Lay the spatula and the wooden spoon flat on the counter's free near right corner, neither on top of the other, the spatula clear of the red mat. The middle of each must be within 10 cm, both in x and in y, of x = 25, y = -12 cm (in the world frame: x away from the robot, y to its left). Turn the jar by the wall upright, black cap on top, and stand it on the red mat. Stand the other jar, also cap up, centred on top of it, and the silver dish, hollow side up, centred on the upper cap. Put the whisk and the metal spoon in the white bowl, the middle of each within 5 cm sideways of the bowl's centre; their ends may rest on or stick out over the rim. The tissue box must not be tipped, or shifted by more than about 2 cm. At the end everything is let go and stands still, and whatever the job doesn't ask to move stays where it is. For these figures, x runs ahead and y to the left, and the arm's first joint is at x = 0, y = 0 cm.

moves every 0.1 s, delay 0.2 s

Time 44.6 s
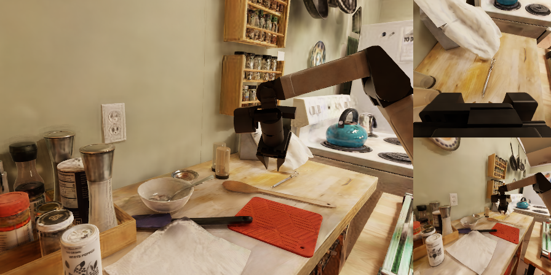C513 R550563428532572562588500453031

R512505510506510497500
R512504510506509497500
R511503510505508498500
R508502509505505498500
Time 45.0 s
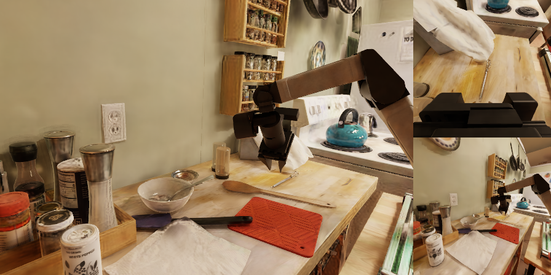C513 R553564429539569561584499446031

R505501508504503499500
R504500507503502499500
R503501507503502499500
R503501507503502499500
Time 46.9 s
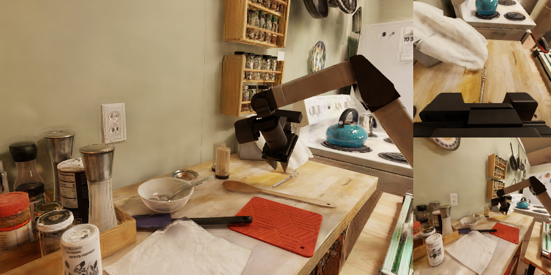C513 R560567438550565558576499435031

R504522507500503502500
R503520507500502502500
R503518506
R502516505
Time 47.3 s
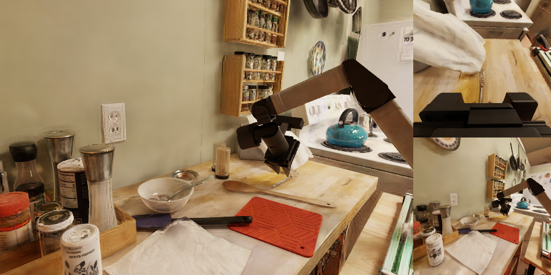C513 R564573441553564555573498431031

R501515504
R502515503
R503515503
R503515503
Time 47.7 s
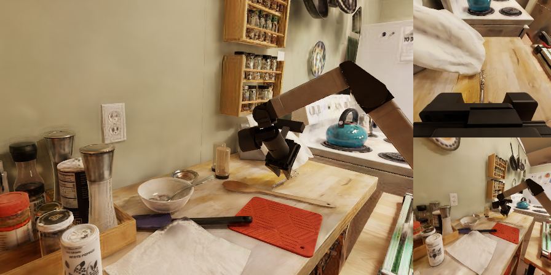C513 R565575443554565554571500430031

R501511503
R500509502
R500507500
R500507499
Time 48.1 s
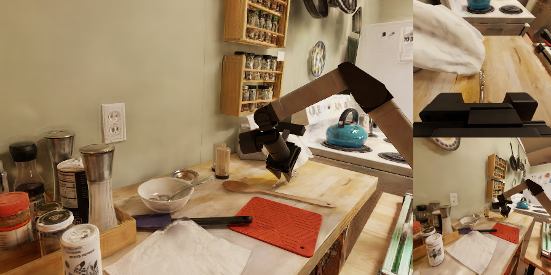C513 R566578444553565554571500430031

R501507499
R501507499
R501505499
R500503500
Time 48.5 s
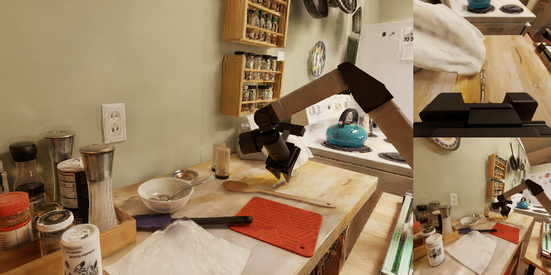C513 R566578444553565554572500430031

hold
hold
R500502499
R500504499
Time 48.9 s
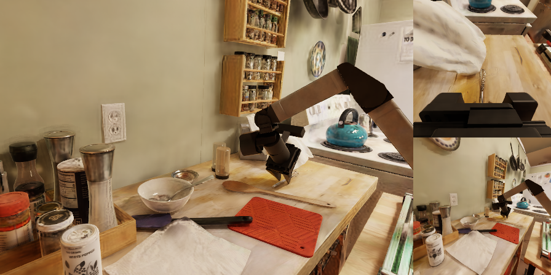C513 R566579443553565554572499431031

R500504499
R500504499
R500504499500501501495
R500504499500501501495
R501504499499501501491
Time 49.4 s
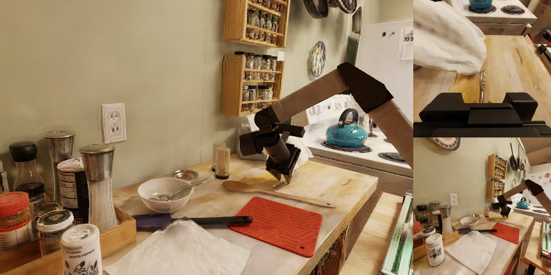C513 R566579444553565555573499431029

R500504498499501501491
R500504498499502501491
R499503498498502502494
R499503498498502502494
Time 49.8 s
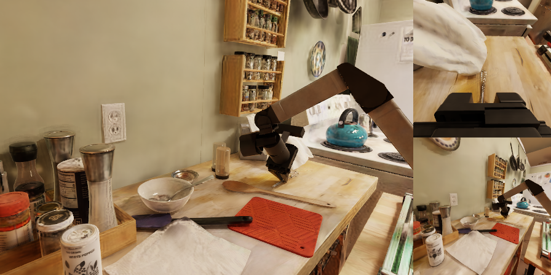C513 R566579444553564556573499432013

R499503497498502502495
R499503497498502502495
R500503497498502502495
R499503497498502502495
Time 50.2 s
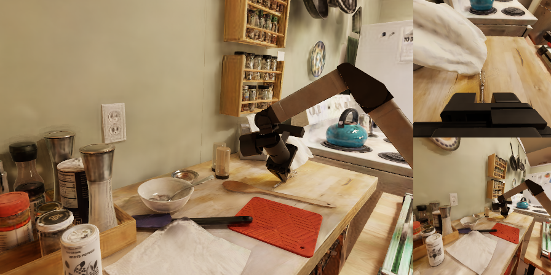C513 R566579444553563556573499432005

R500503497498502502506
R500503497498502502500
R500502498
R500502498
R500502498
R500502498
R500502498
R500502498
R500502498
R500502498
R500502498
R500502498
R500502498
R498497494499500501500
R496492490
R493482482499497501500
R489472475499494502500
R484462469498489502500
R480451464498484503500
R479447469500479503500
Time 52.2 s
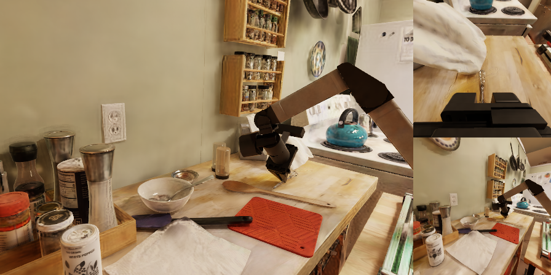C513 R565579442552564556574499433005

R481448476501476503500
R480454482502473503500
R475459486503471504500
R470460487505470504500
